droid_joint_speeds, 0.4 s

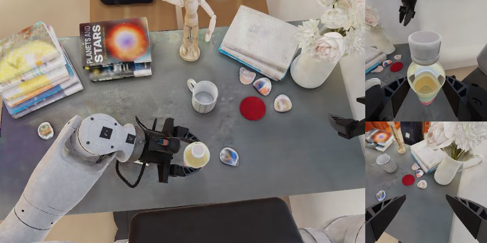R joints -9 39 -13 -126 59 30 27, 265 -411 223, 55 23 -81, 38 -92 0, 89. L joints 94 -49 -64 -130 -1 29 -69, 192 -26 200, -15 -81 -57, -98 18 0, 62. Camera 100 19 877, 26 -3 -96, -10 -100 0

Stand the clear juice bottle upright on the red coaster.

[0.00, 0.00, 0.00, 0.00, 0.00, 0.00, 0.00, 0.01, 0.00, -0.02, 0.00, 0.02, -0.05, 0.02, 0.04, 0.76]
